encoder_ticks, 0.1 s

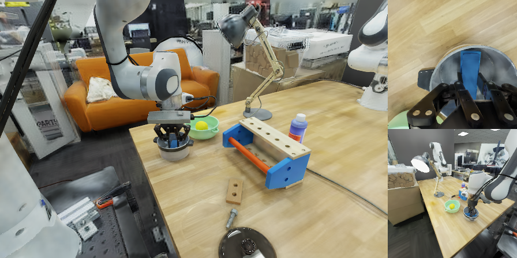R joints 18 27 10 -138 -12 163 -17, 412 245 30, -3 0 -100, -82 57 2, 31. Camera 161 -336 451, 45 75 -49, 84 -53 -5
2252,2353,2166,482,1909,3902,1851,31

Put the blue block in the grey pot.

2285,2366,2137,483,1891,3926,1887,0
